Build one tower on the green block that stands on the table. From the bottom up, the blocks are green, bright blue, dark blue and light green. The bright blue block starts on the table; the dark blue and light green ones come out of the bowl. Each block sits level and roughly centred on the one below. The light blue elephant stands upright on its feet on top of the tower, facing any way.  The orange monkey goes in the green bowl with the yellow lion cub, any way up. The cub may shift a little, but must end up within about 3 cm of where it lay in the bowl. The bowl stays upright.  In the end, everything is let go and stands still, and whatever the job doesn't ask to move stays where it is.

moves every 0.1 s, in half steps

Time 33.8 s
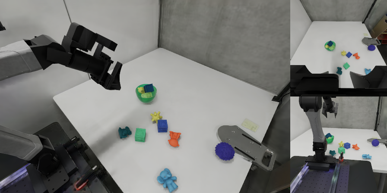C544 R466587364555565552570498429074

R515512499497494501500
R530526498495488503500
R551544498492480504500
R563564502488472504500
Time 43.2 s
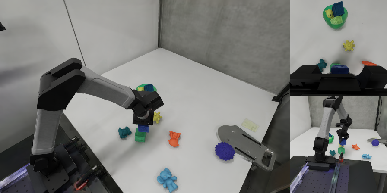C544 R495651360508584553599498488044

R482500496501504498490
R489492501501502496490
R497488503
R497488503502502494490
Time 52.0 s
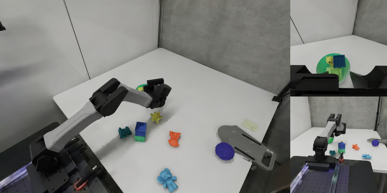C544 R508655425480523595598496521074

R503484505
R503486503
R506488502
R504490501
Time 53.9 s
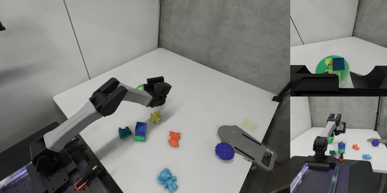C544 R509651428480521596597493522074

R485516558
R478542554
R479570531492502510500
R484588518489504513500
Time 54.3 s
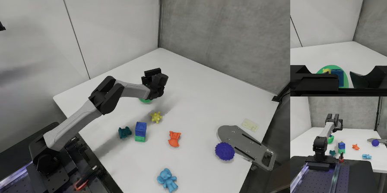C544 R506645438478518596596488525074

R490588511487506513500
R496574511490506511500
R496562511490506509500
R497558508491506508500
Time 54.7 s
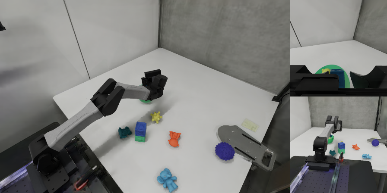C544 R507648440479518596597490524074

R492562510491504508500
R488568511490504509500
R485574512488504511500
R485576506488504511500
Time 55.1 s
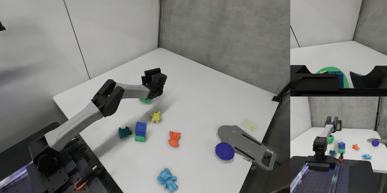C544 R506648442479518596597489523074

R487572500488504511500
R489570494488504511500
R494566494490504509500
R494566494490504509500
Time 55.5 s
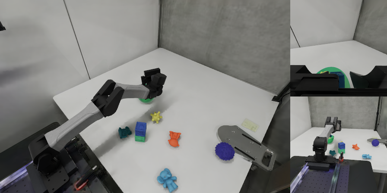C544 R506649443479518596597490523074

R494566494490504509500
R494560494491504508500
R495540496494502506500
R496514499
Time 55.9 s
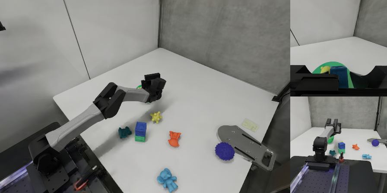C544 R505658442480522595597495522074

R499494502
R501486504
R501486504
R501486503
R503486503
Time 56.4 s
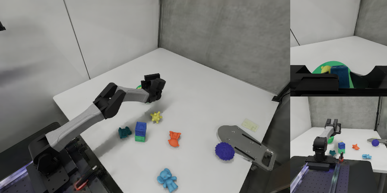C544 R504658442479522595597496522074

R503486503
R504486501
R504488501
R504488501
R504488501
R504488501501500498460
R502490501501500498460
R505476504504500495460
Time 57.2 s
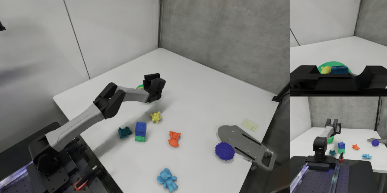C544 R505658442479522595597495522048

R509464505507500492460
R515432511513500485460
R520400515520500479460
R527360520527500471490
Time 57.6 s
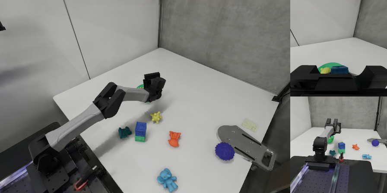C544 R506652443480519596597490522048

R530328523530500466490
R524360516524500472490
R517366506521502475490
R514372496518502479490
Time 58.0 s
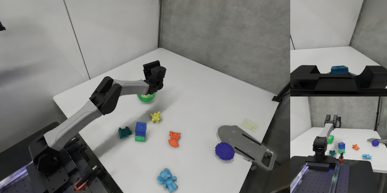C544 R509631446482510598595475520048

R503398467505506485490
R496414444497510489490
R490442423489514494490
R496460412485516493490
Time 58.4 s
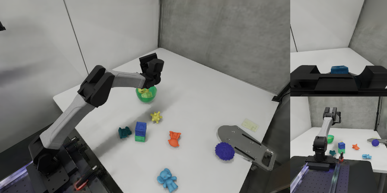C544 R505621439485513598595474518047

R501480420485516495490
R499500415479516499490
R492514411476516502490
R482524403471516505490
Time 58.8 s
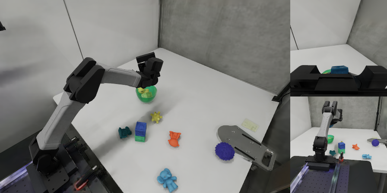C544 R504618427492521597596475513047

R486518428478512503490
R489514427478512503490
R487516420475514504490
R478522402472516508490
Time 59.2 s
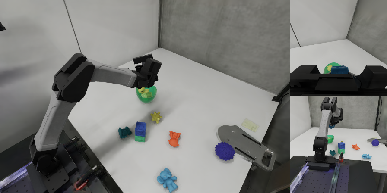C544 R501618417497531595597478510047

R484518421477512505490
R485518419477512505490
R482520414475514504490
R473528398470514509490
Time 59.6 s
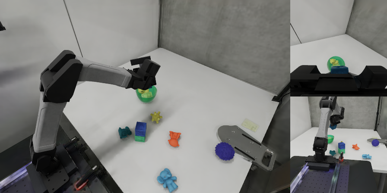C544 R499618406502540592598481506047

R481524420475512506490
R483524418475512506490
R479530413473512506490
R469536397469514511490
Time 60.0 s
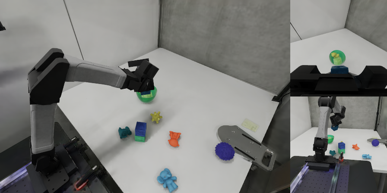C544 R497619395507549587599483502047

R475530416476512509490
R480530415474512508490
R477536412472512508490
R471542397467514510490
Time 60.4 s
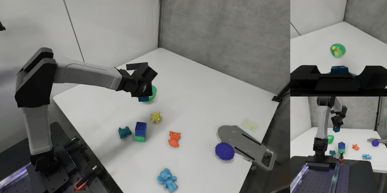C544 R495621385511558581599486497047

R475538418474512508490
R479544417474512508490
R481554418472512509490
R479560411469512511490
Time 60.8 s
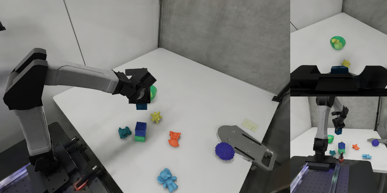C544 R493625374514567573599488492047

R482552422473510510490
R484550435478508508490
R486546449482506504490
R486546455484504505490
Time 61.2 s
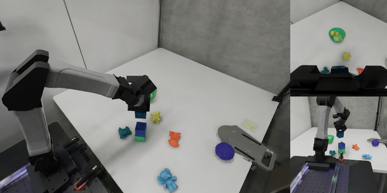C544 R492631367515573566599491488047

R488542460486504504490
R491538463488504504490
R490540467488504504490
R491538470491502503490
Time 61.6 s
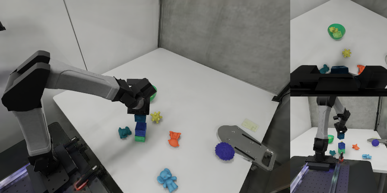C544 R492633364516576563599490487047

R491540472491502503490
R492540472491502503490
R494538473491502503490
R495534477492502504490
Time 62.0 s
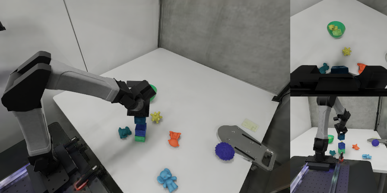C544 R492635362517577562598490486047

R492534480494500504490
R491532482494500504490
R489532484494500506490
R489532484494500506490
R489532484494500506490
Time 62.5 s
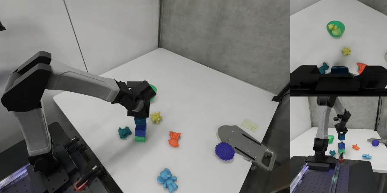C544 R492636362517577561598490486047

R490530486494500504490
R493524489496500505490
R497512495
hold
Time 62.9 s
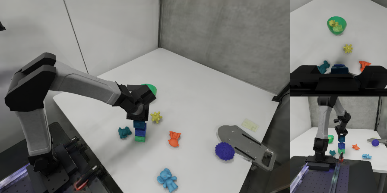C544 R491639360515579559599492486047

R502496501
R501496503
R501496503
R501496503
R501496503
R501496503
R501496503
R501496503
R501496503
R503508503502500494490
R503516503505500491490
R501520503505500491490
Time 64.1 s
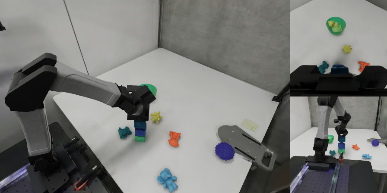C544 R491641360517578560598490486046

R497522501502500494490
R503516503504500495490
R505516504504500493490
R499520502
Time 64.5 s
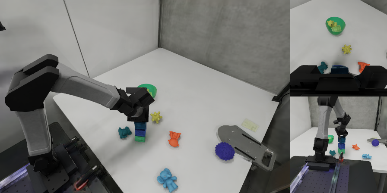C544 R492642360519577561598487485046

R496524499
R496524501
R496520501
R492518497
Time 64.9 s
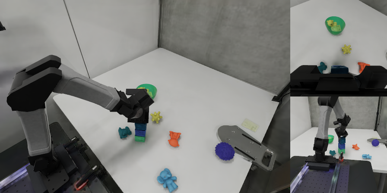C544 R492644360520576562598486485046

R492514497
R492514497
R492514497
R491514497
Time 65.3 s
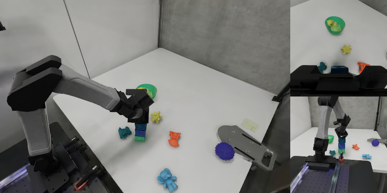C544 R492644360520576562598486485046

R491512497
R492508497
R494506500
R496504499
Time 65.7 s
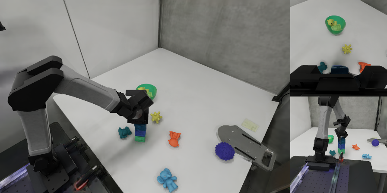C544 R492645360520576562598486485046

R496504499
R496502501
R496502499
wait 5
R498502499499500502528
R498502499499500502528
R498500499497500501527
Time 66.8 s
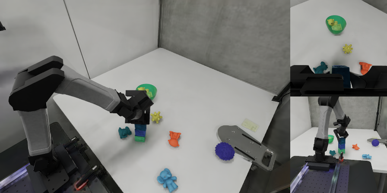C544 R491646360519577562598488486075

R500498500498500499507
R502496501
R506494502
R506494502
R504480499501500496500
R503466497502502494500
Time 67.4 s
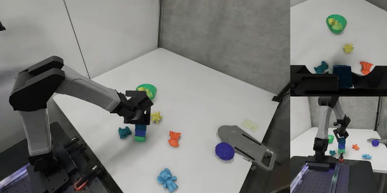C544 R491646360518577561598488486074

R501438509501504490500
R500408519503506486500
R503412547500512487500
R506428576497518491500
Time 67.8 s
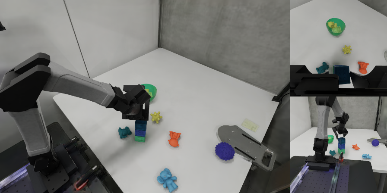C544 R490638363522577560597485483074

R509450594494522494500
R509470562492520497500
R510494552491524503500
R508512551487526506500
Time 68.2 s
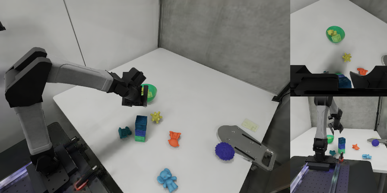C544 R490634376527578557596483479074

R511514567485528508500
R506506557490522505500
R504502563493520502500
R505506561493522502500
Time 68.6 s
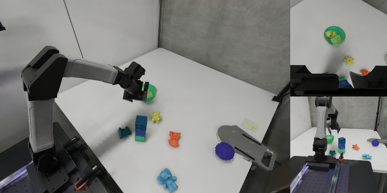C544 R489636388528581551595484472074

R513512574491526501500
R512510553494522500500
R504514556494518500500
R504516558496520501500
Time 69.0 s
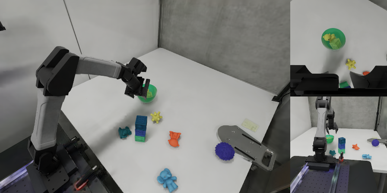C544 R490639398531583545592484465074

R510522577496522499500
R509516556499518497500
R502520558499516497500
R503522560499518497500
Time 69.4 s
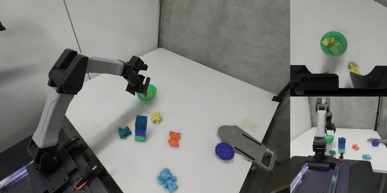C544 R491644409535584541589483458074

R513524574502518494500
R510520558502516494500
R502520545501514496500
R504516537501512496500
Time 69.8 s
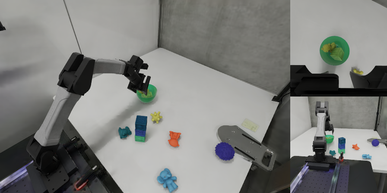C544 R492648417539583540587482454074

R510514539502512494500
R509512535502510494500
R505510529501508496500
R502510526501506496500
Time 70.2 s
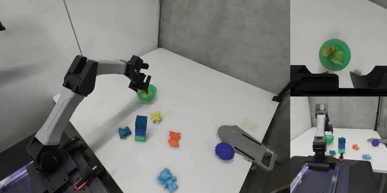C544 R493650422541582539585480451074

R502506524503506497500
R503506522503506497500
R502506524503506497500
R504506525501506496500
